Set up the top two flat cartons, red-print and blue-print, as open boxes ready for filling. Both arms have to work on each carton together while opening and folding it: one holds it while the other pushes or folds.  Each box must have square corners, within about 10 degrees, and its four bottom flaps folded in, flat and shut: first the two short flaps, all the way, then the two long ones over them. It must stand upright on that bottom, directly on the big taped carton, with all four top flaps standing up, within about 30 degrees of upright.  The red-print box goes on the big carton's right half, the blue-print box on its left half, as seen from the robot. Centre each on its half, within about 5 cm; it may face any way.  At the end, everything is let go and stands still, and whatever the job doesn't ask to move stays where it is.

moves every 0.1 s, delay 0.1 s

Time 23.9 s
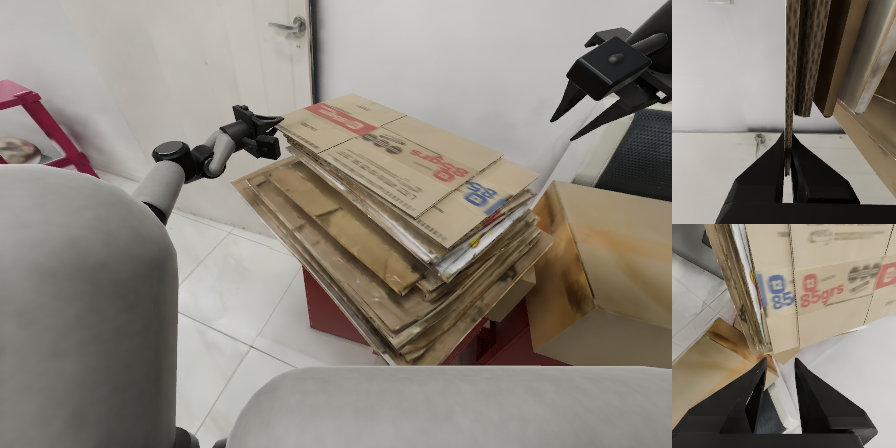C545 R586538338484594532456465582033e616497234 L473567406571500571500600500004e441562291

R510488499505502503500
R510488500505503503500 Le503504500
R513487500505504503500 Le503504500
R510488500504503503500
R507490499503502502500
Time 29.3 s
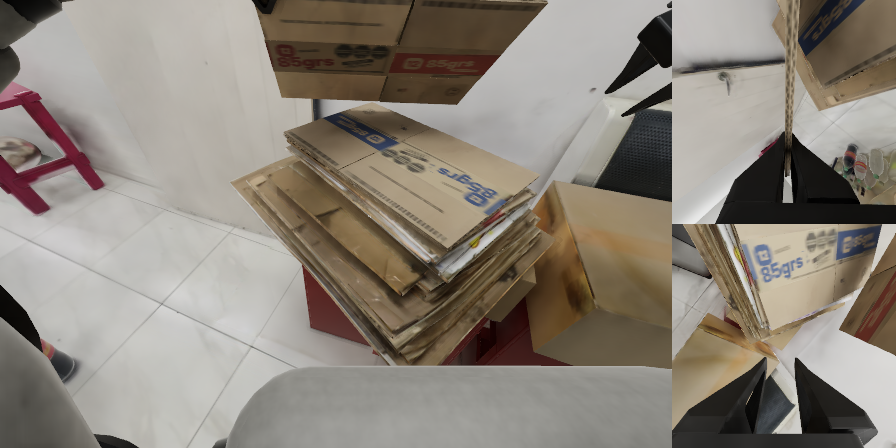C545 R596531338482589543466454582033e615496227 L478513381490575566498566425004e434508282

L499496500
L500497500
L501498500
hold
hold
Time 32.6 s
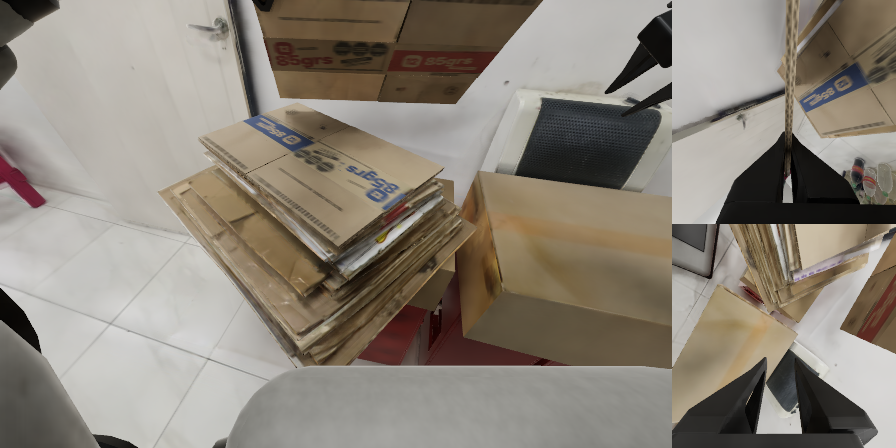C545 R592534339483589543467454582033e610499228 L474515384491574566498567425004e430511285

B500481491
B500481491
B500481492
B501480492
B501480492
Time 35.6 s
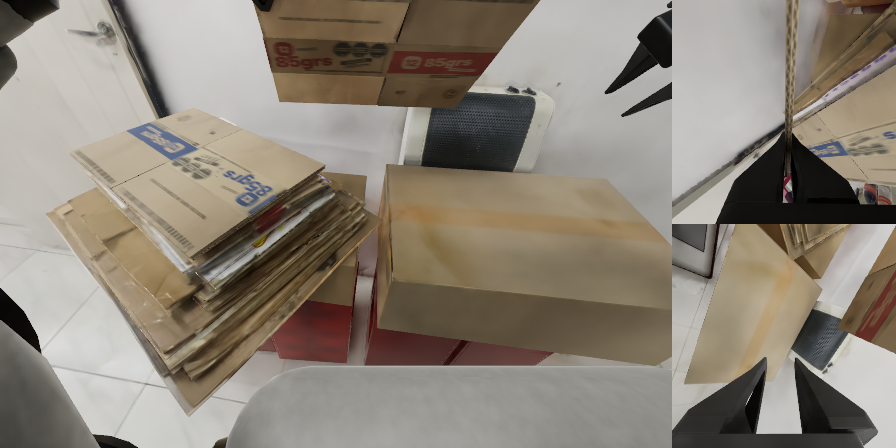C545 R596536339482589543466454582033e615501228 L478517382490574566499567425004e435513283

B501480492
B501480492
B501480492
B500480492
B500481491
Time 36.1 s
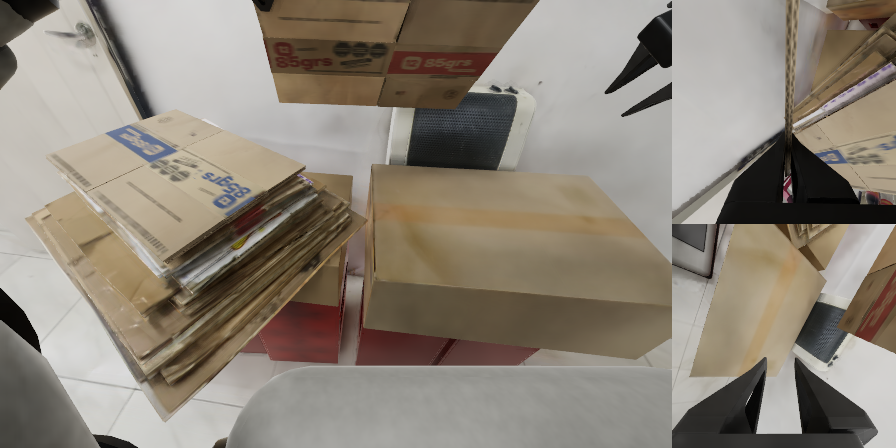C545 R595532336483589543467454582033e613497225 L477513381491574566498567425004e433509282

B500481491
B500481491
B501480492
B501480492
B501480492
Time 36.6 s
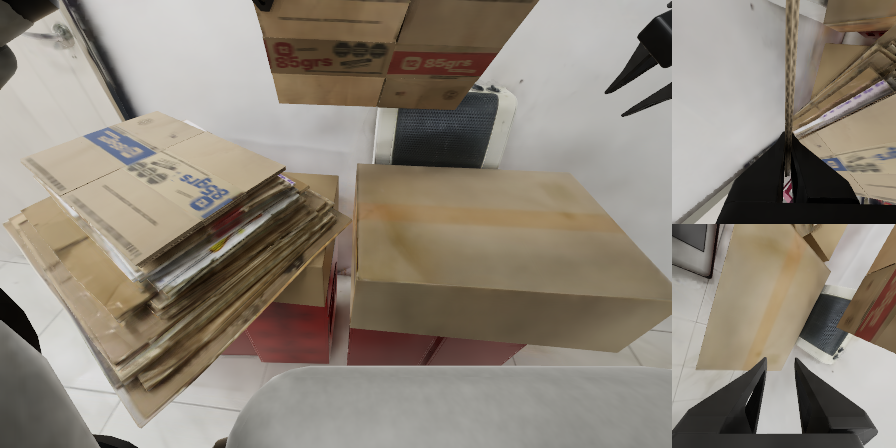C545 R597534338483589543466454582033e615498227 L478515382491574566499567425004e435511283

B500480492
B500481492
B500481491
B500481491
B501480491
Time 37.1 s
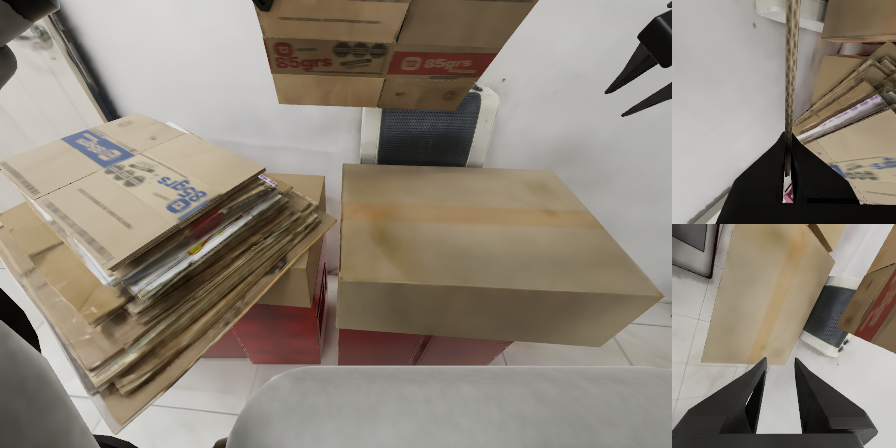C545 R592534345483589543466454582033e610499234 L473515388491574566499567425004e430511290

B501480492
B501480492
B501480492
B500480492
B500481492
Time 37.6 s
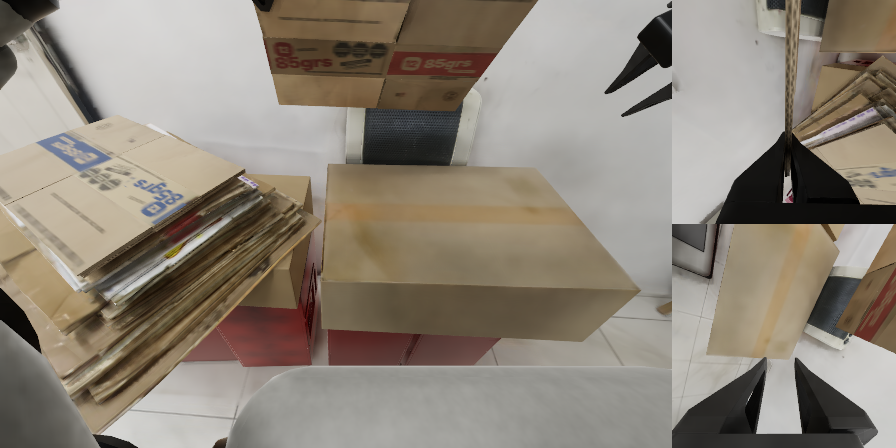C544 R593535340482589543466454582033e612499229 L474516383490574566499567425004e431512284

B500481491
B500481491
B501480492
B501480492
B501480492
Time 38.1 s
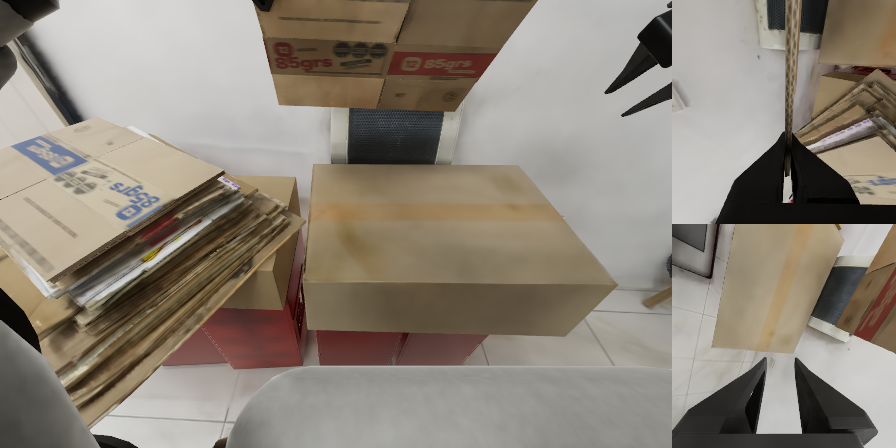C545 R592536341483589543466454582033e610500230 L474517385491574566499567425004e430513286

B501480492
B500481491
B500481491
B500481491
B501481492
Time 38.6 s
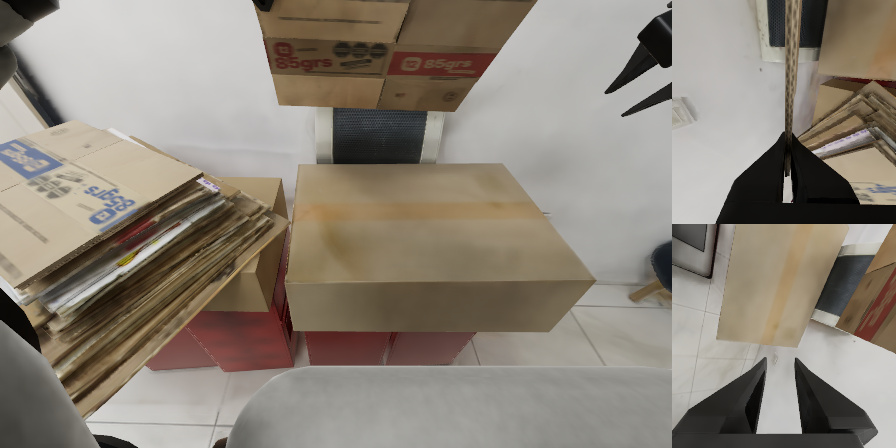C545 R594534339483589543467454582033e612499228 L476515383491574566498567425004e432511285

B501480492
B501480492
B500480492
B500480491
B500481491
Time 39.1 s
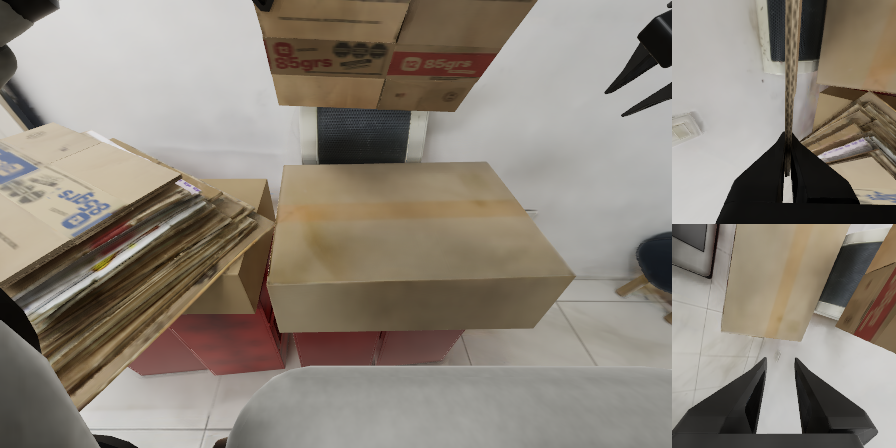C545 R592537342482589543466454582033e611502232 L474518386490574566499567425004e431515287

B501481492
B501481492
B501481492
B501480492
B500480492
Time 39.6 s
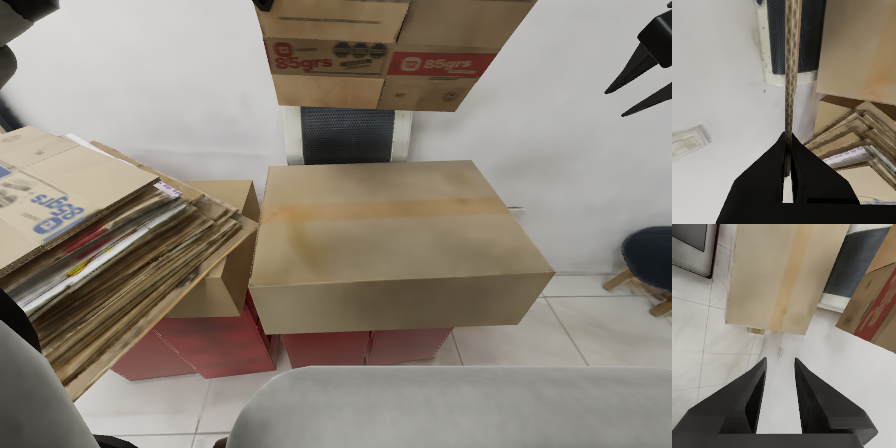C545 R594534338483589543467454582033e611499227 L476515384491574566498567425004e431511285

B500480492
B500480491
B500481491
B500481491
B500481491
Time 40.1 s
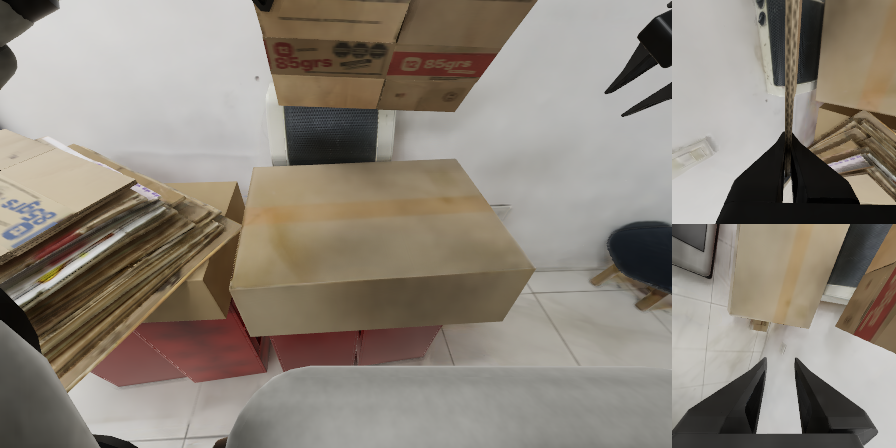C545 R592535340482589543466454582033e611500229 L473516382490574566499567425004e431512283

B500481492
B500480492
B500485494
B500490497
hold
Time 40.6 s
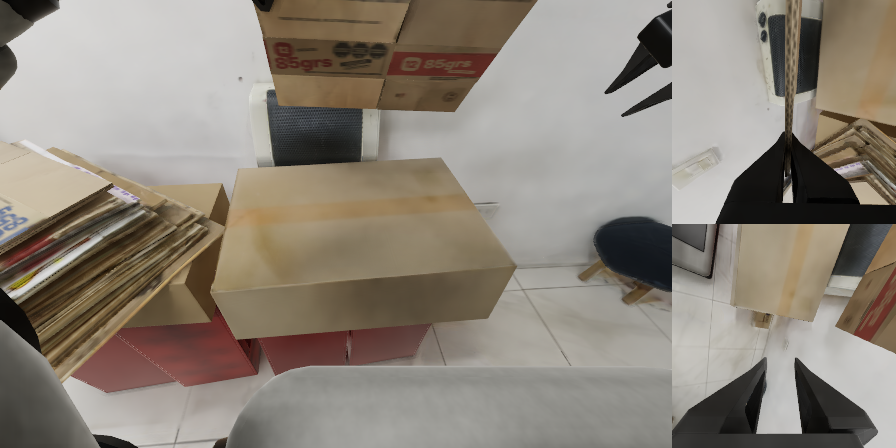C545 R591537336483589543467454582033e608501225 L473518381491574566498567425004e428514283

hold
hold
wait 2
R500496500e500496501 Le499498500
R500493500e500493500 Le498496500
R500496499e500491501 Le498494500
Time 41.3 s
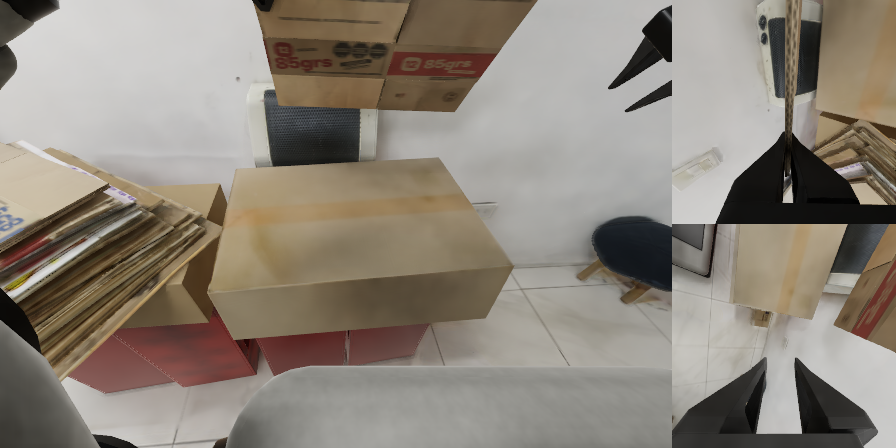C545 R590532337483587546467452581033e607500225 L473518381491574566498567425004e428514283

R502505498497500501500e500492501 Le497493500
R502504498497500501500e501492501 L498498500e496493501
R500498499e502491501 L498499500e495492501
R499496499e503490500 Le494491502
R500497499e504490500 Le493491503
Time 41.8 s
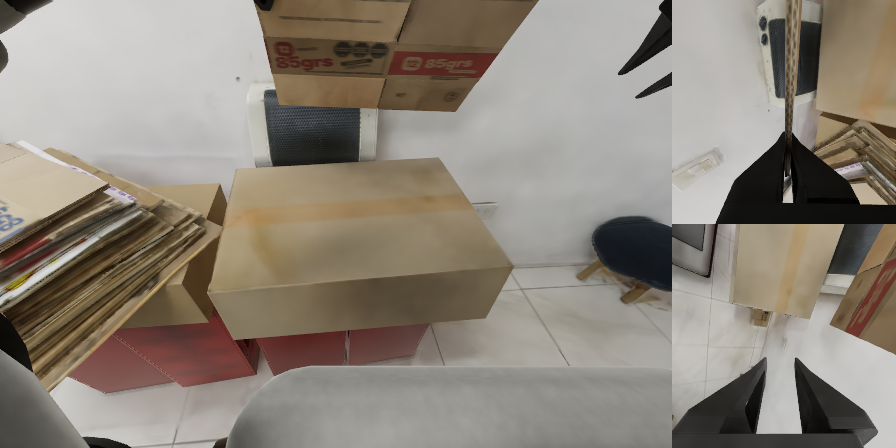C545 R591533336482589542467454583033e607497225 L472518381491574566498566425004e428512282

R499489502e504488501 Le494490503
R499484502e503488500 Le494491502
R502497499e504489500 Le494491503
R500500499e505489501 Le493492504
R498489501e504487501 Le493491503
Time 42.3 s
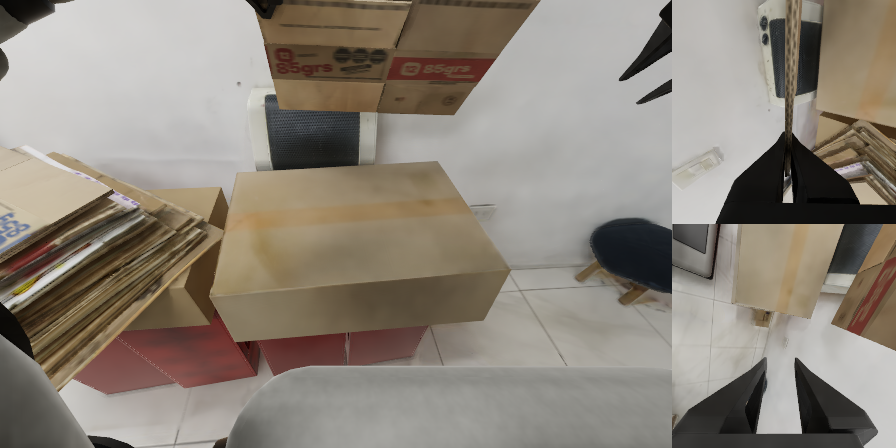C545 R593529340482589541466455582033e610493230 L473516383490574566500566425004e430509283

R498485502e503488500 Le494491503
R500496499e504489500 Le493491503
R499499499e506489501 Le493492504
R499489501e505487501 Le493491504
R499485502e504487500 Le494491504
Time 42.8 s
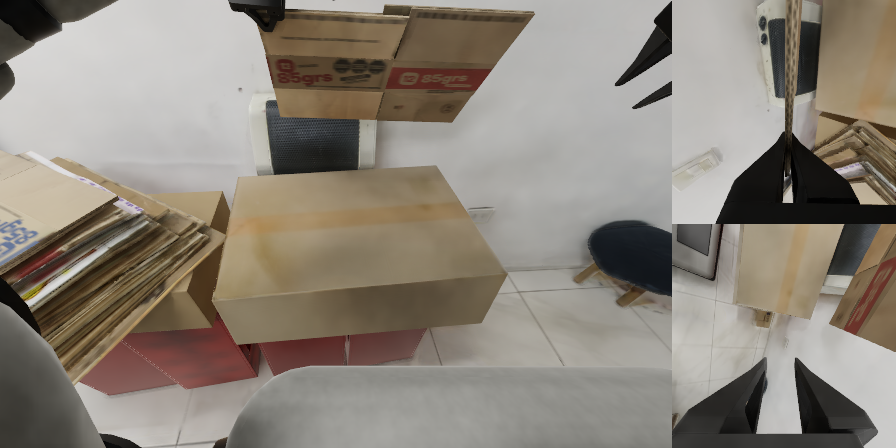C545 R591527340482588544466453581033e608494229 L472521383491574566499567425004e428511283

R501496499e505488500 Le493492504
R500491501e505487501 Le494491503
R499485502e504488500 Le494492503
R501496499e505489500 L500503500e493493504
R500499499e506488501 Le493492504
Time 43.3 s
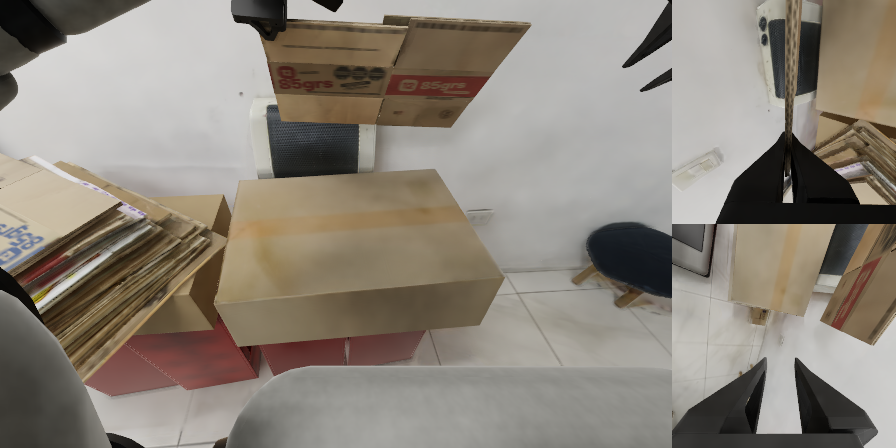C545 R594528340482589543467454583033e609493229 L475524384491574566498566425004e429512285

R499489501e505486501 Le493491504
R499485501e504487500 Le494491503
R501497499e506488500 Le493492504
R499491501e505487502 Le494491504
R498485502e504488500 Le494493503
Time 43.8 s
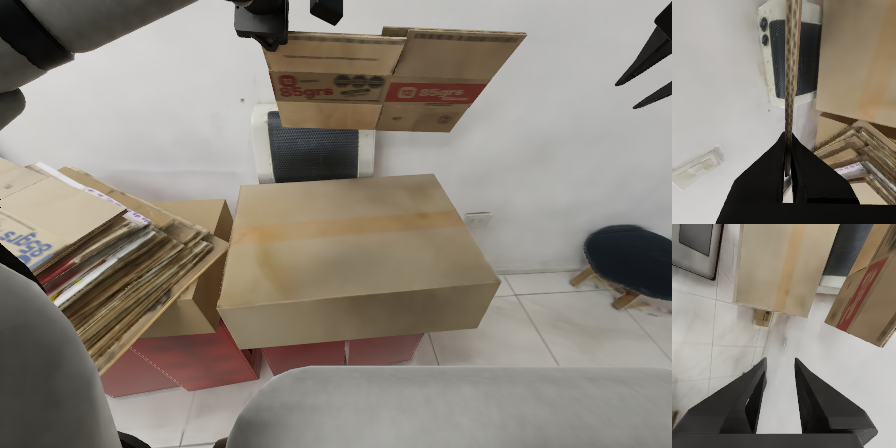C544 R592528337482588544465452581033e610495225 L474529379490574567499567426004e428515279

R501496499e505488500 L499503500e494494504
R500499499e506488501 Le493492504
R499490501e506486501 Le494491504
R499486501e505487500 Le494492503
R499489501e504487501 Le495492503
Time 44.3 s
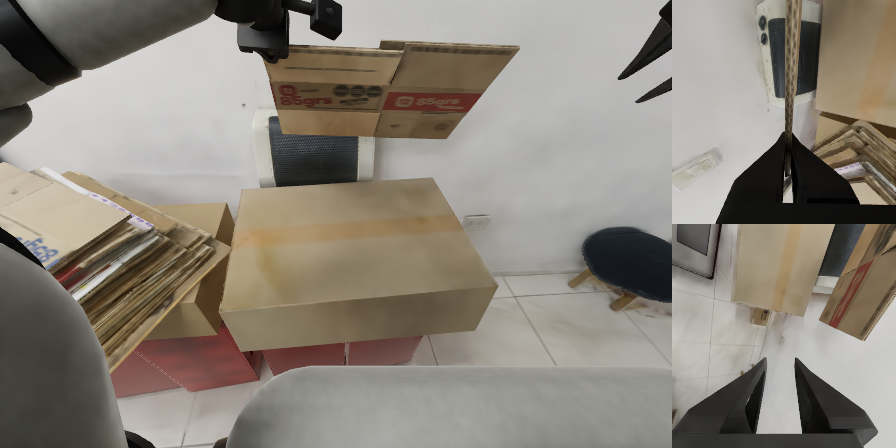C545 R589529340482589542466454582033e606493230 L471532385491574566499566425004e424515285

R501487502e504488501 Le495493503
R502496500e504489500 L500502500e495494503
R500499499e506489501 Le494494504
R499489501e505487501 Le495492503
R499485502e504487500 Le495493503
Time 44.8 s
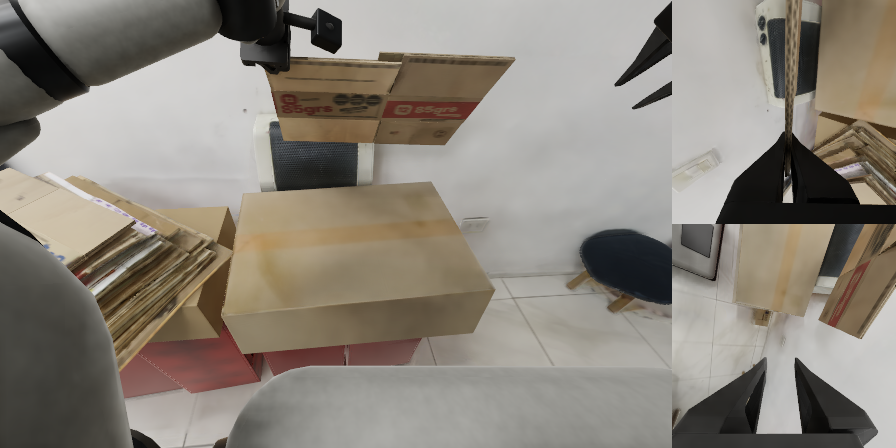C545 R593527341482588544465452581033e611494230 L474536384490574566500566425004e427517284

R502496499e505488500 Le495493503
R500492501e505487501 Le495493503
R499485502e504488500 Le495493503
R502496500e505489500 Le495494503
R500501499e506490501 Le495495503
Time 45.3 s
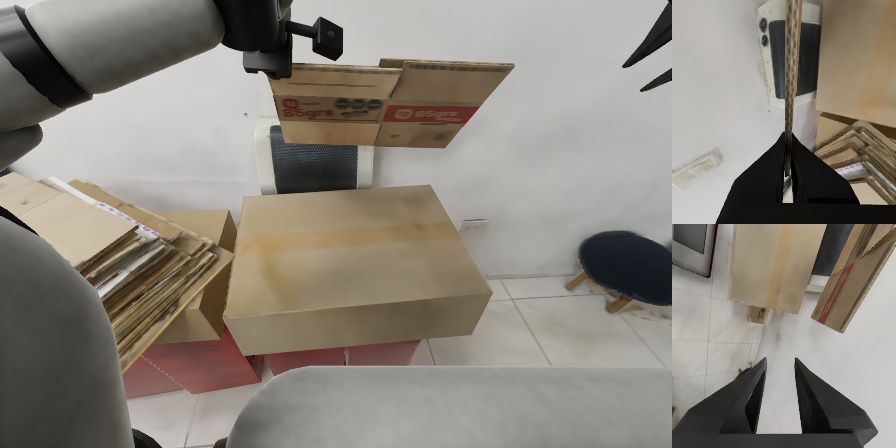C545 R593528339482589542467454582033e609493228 L474539383491574566499566425004e426518284

R499495501e505491501 Le495495503
R499492502e504494500 Le496497502
Re504497500 Le496498502
Re504497500 Le496499502
Re504497500 Le496499502
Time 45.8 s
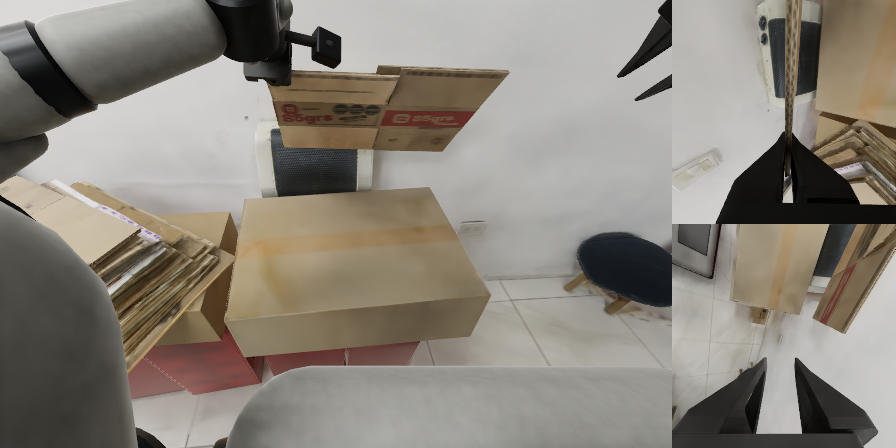C545 R592527339482588543466453581033e609493228 L473540382491574566499566425004e426519283

hold
hold
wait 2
R488497508501503501500 L500500502
R476494517502506501500 L500500505
R467493519502504500500 L499499507
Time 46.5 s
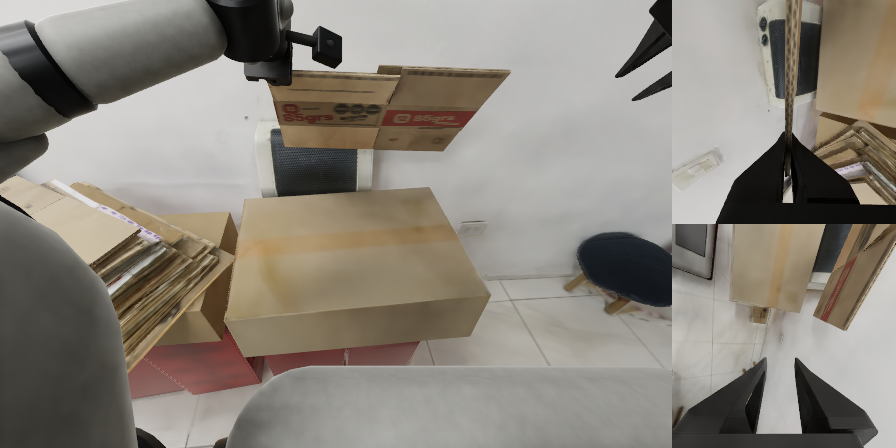C545 R590526342485588545472452583033e610494231 L474540382491574566499567425004e426519283

R467495519502504500500 L499499508
R470496520502505500500 L500500508
R470496519501504500500 L501500508
R468496518501504500500 L500500508
R467496519501505500500 L500499508
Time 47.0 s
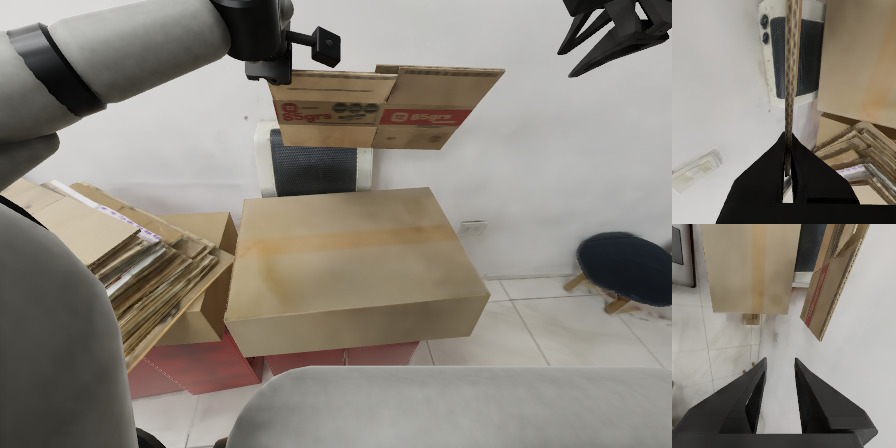C545 R574525353488585551481448583033e614502246 L472543385490574566500566425004e426522285

R467496517501504501500 L501498508
R467496518501504501500 L501498506
R467494519502505500500 L500497504
R465492518502504500500e485503538 L500497502
R465490518502504501500e480495533 L500497502
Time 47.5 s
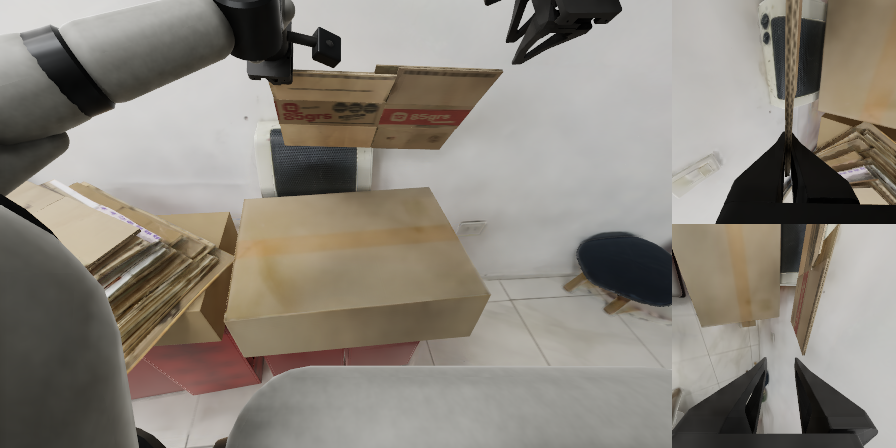C545 R558526363493584554491446584033e611509268 L472543387490575566500566425004e427522286

R468484520503505500500 L500497502
R468483518504505500500 L500497502
R466494517502504500500 L500498502
R469497516501503500500
R473497514501503500500e475489518
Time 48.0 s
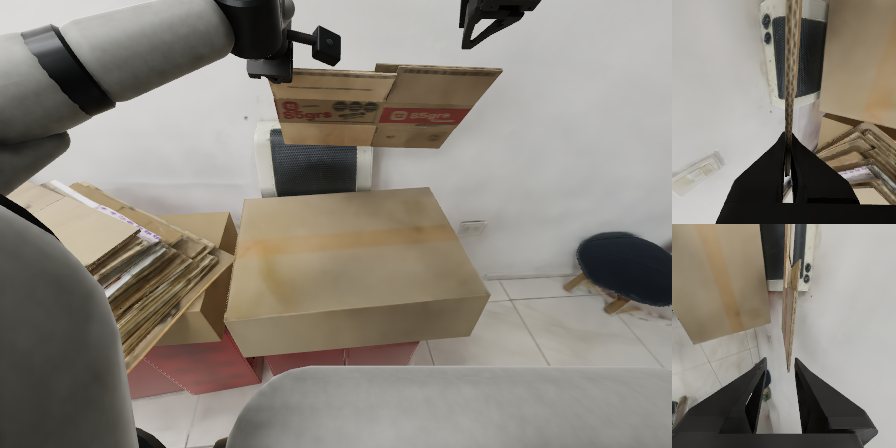C545 R545523372498582558498442582033e602508280 L472543387490574566499566425004e427522286

R482496508e483488508
R485496506
R487500506
R489505506
R491504506
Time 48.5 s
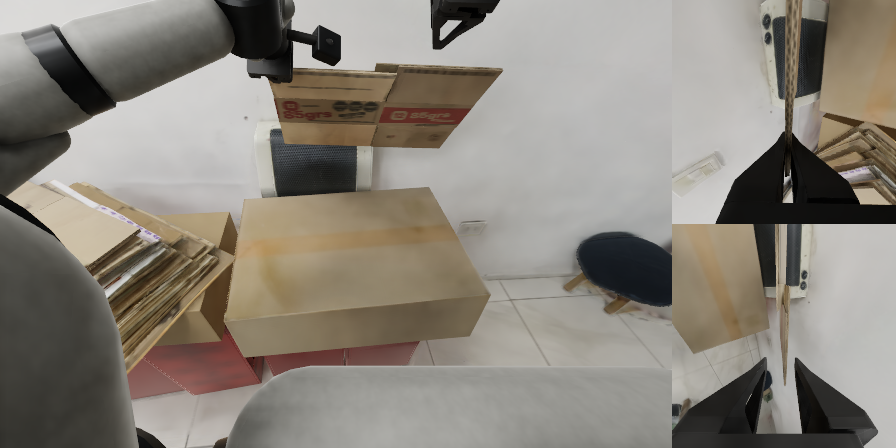C545 R537524375498582558499442582033e595506286 L472543388490574566499566425004e427522286

R494501505
R495501504
R496501504
R497501504e495494500
R497501504e495494500
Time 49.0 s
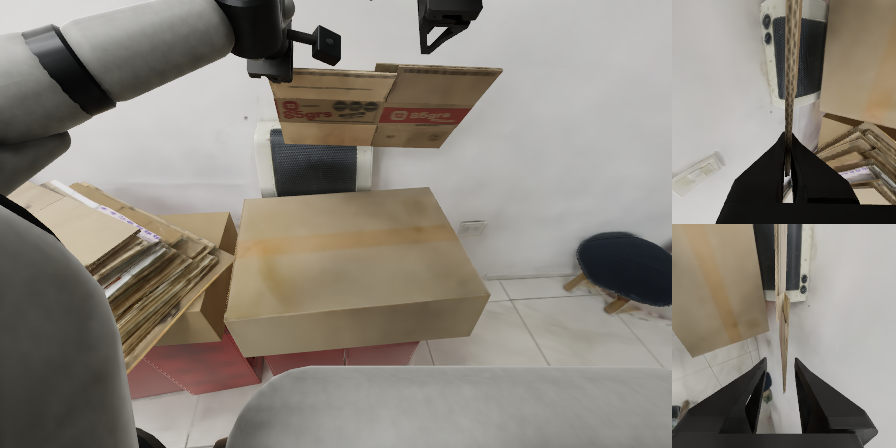C545 R535527377499582558499442582033e593506288 L472543388490574566499566425004e427522286

R496499502
R495496501
R498496501
R500496501
R500496501
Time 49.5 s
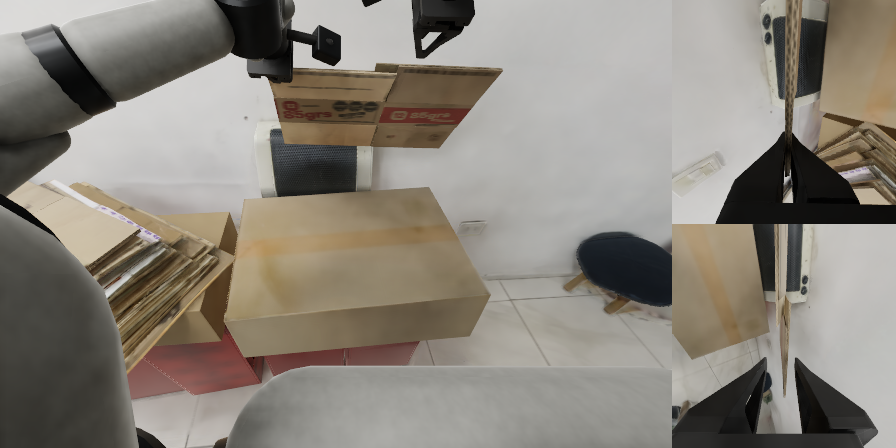C545 R534527378498582558499442582033e592506288 L472543388490574566499567425004e427522286

R500496501
R500496501
R500497500
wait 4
R500506508498501502500
R500513515495501503500
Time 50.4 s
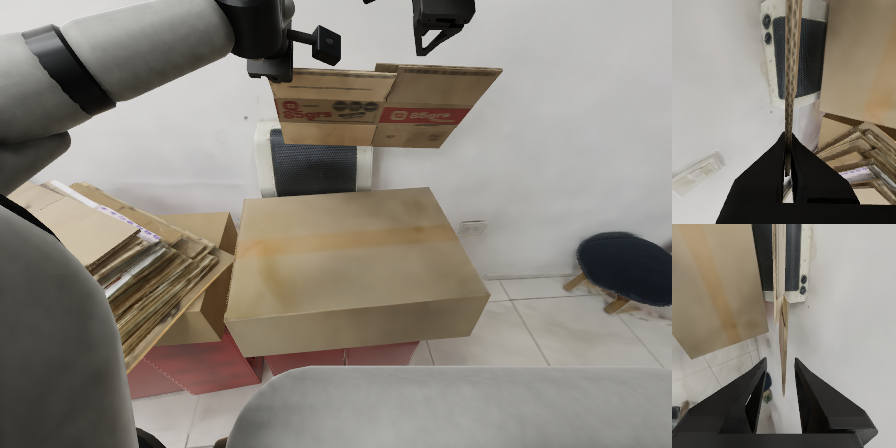C545 R534526378498582558500442582033e591506289 L472543388490574566499567425004e427522286

R500518518493500503500
R498520517492498503500
R496522515495498502500
R496526513497498501500
R496528514
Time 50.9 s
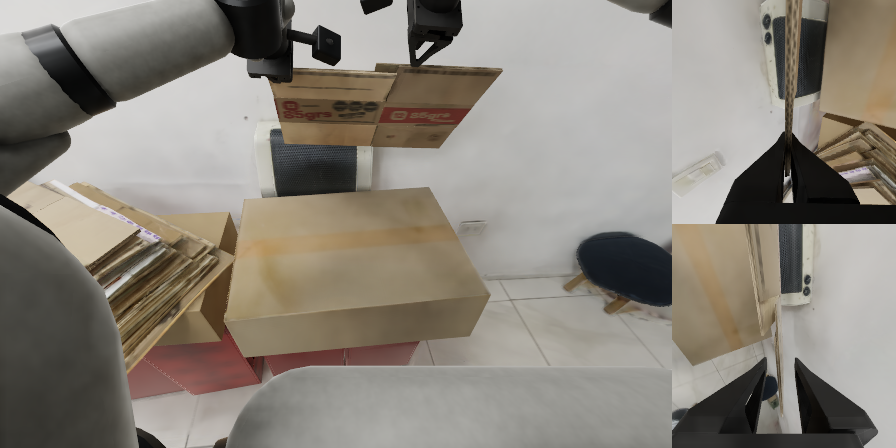C545 R534536388495586551503449586033e587511294 L472543388490574566499567425004e427522286

R498529515
R499518511495499499489 L500500499502500500497
R499507507489498499489 L500501498504500500497
R499497505487498500493 L500502497505501500497
R496491505488498500500 L498501497506500500497
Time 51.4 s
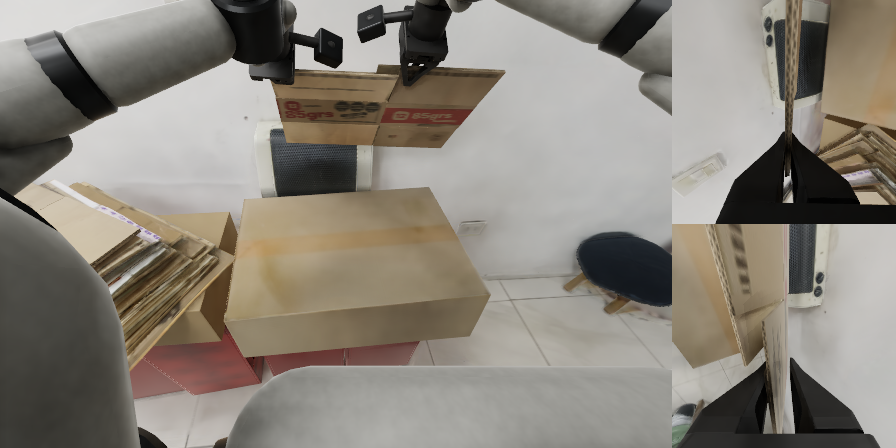C545 R535543393495591541503459591022e582513298 L473543387491572569498569428004e427523286

R485493502493498500500e475486504 L497501498504499500497
R476496500e478487503
R473495499
R482497499
R489500500500500500495
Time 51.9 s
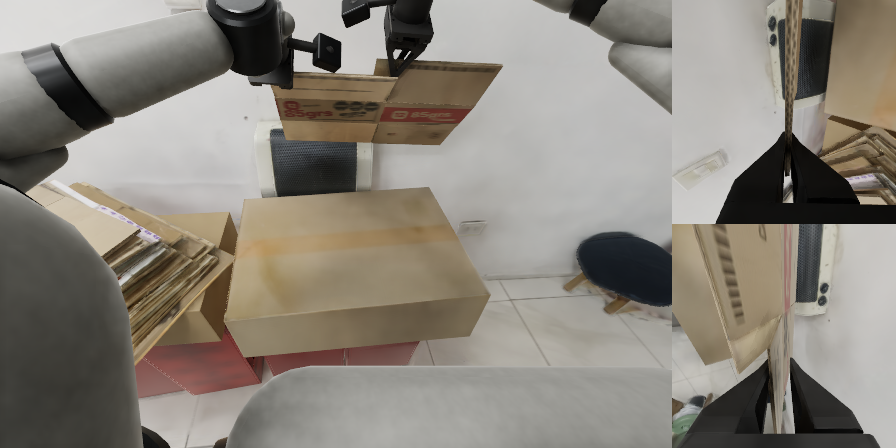C545 R525540393493593535500465594022e573509300 L472543387491570571499571430004e425524285

R492501501500501500495
R492499501e489492499
R490498500e489490498
R490496499
R492497500
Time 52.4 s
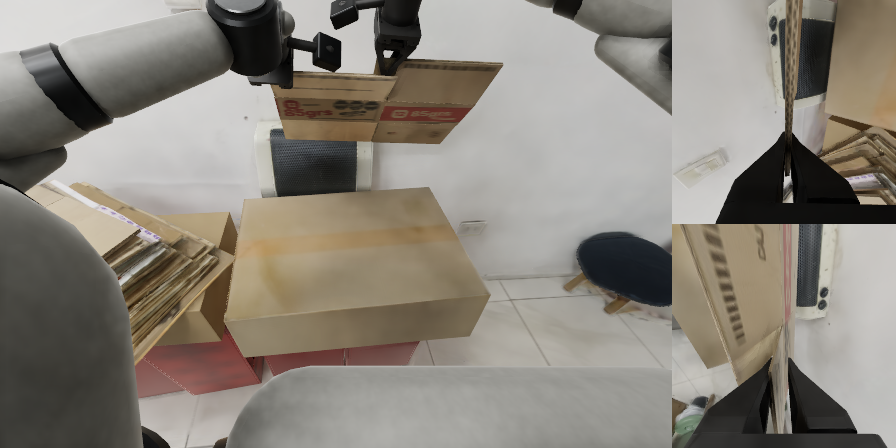C545 R522540394494593536502464593017e569508300 L472543387491569572499572431004e425524284

R494500500
R494500500
R494499500
R495499499
R498499499499499499484e496494498
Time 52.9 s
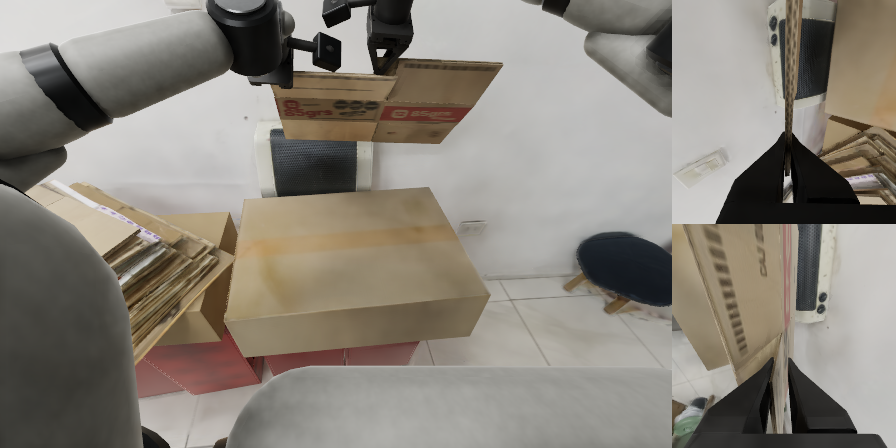C545 R520541394494593535502465594017e567507300 L472543387491569572499572431004e425524284

R500498500500500499484e497494497
R500498500500499500495
R500498500
hold
R498499500
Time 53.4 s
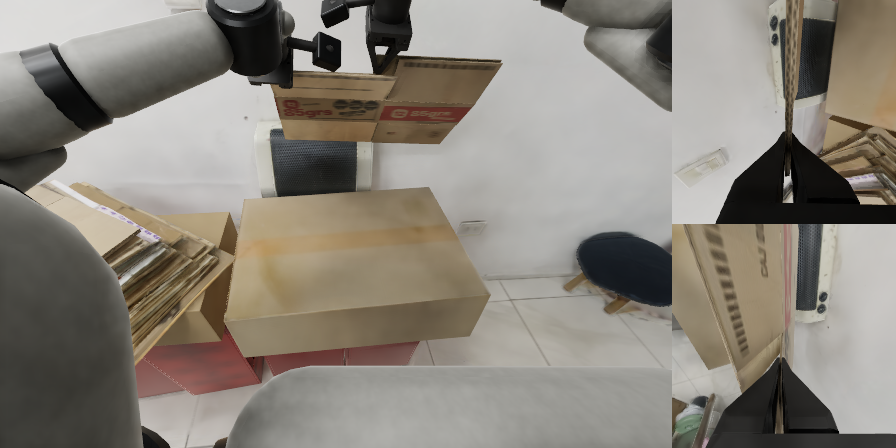C545 R520541394495594535501465594002e566506300 L472543387490569572499572431004e425524284

hold
hold
hold
hold
L501499500499500499540
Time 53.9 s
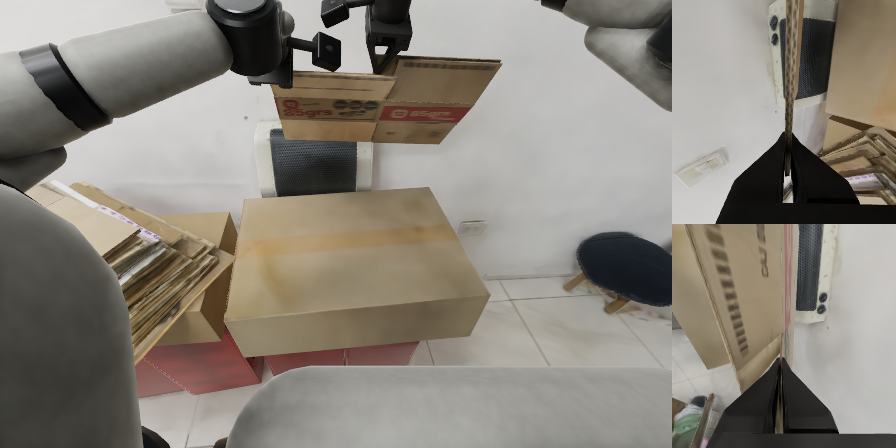C545 R520541394494594535501465594002e566506300 L472543387490569572499572431008e425524284

L501499500499500499540
L499499500500500500538
L499500500500500500518
L500499501500500500506
hold
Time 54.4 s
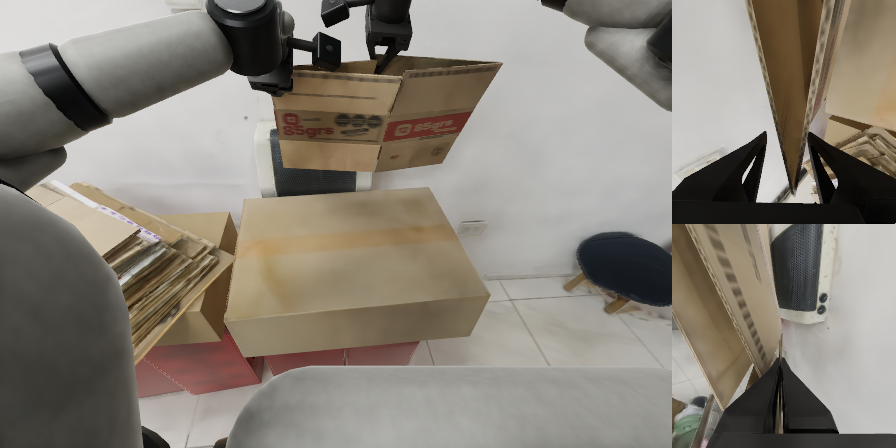C545 R520541394494594535501465594002e566506300 L472543387490569572499572431049e425524284

hold
hold
R500492501507496500499 L499496490500500500521
R501485502514492501499 L499492481500500500521
R500482500517490501499 L500490474500500500513
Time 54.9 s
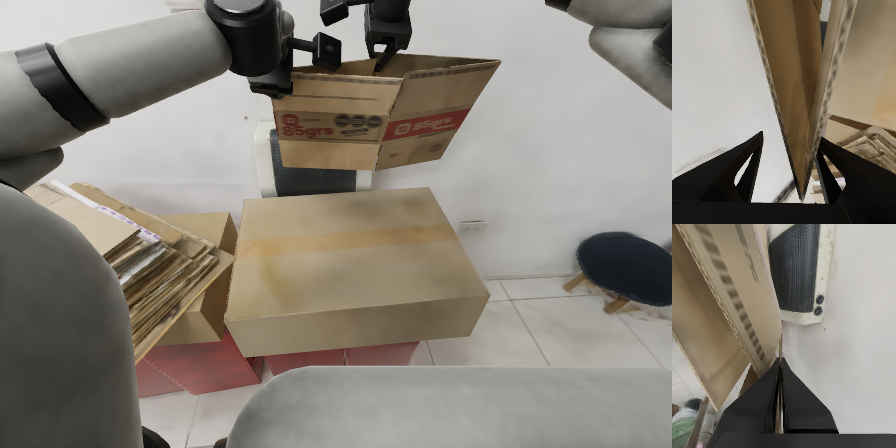C545 R518536394491588546494454588002e571507298 L473542382491569572499572430069e424523282

R503486499516491502499 L498489475
R500488495516491503499 L499488474
R496488491516491503499 L498488474
R493488486515491504499 L490498474498502494500
R492489483515490504499 L483509475496504488500
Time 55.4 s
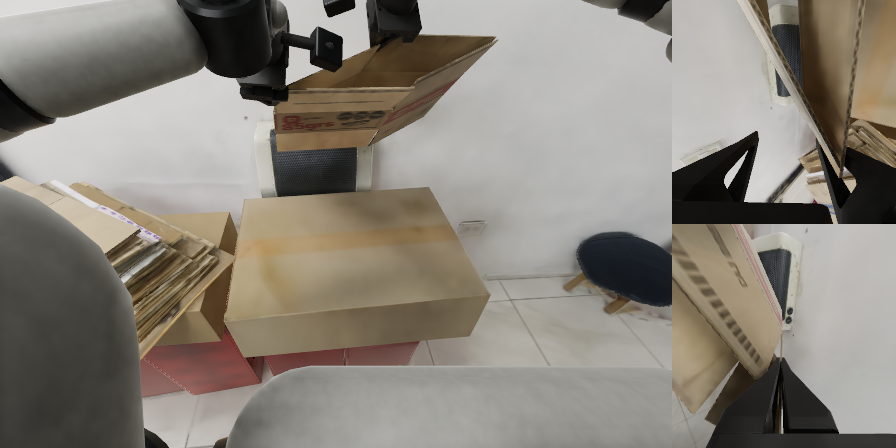C545 R516529391479573565485432572002e585508293 L473537371495570571500572430070e419519273

R497493476513488504499 L474526482494504486500e477495456
R502498471511487504499 L473540485492505485500e484482452
R507500482506493503499 L479522492496502490500
R514503483502492502499 L478516495497501492500
R516503475502487502499 L483519492496505488500
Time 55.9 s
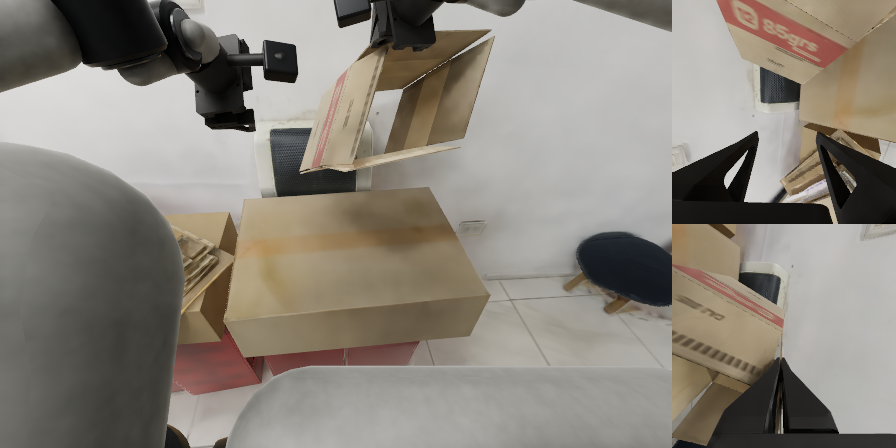C545 R515527380462561569477421557002e599510284 L465548364518574565509565424070e412514256

R517504476502489501499 L478518493496502490500
R520505478501491501499 L475518494497501491460
R517504472502487501499 L481521491496504487460
R514503474502488501499 L480519492496502490460
R519503477502490501499 L479517494497502490464
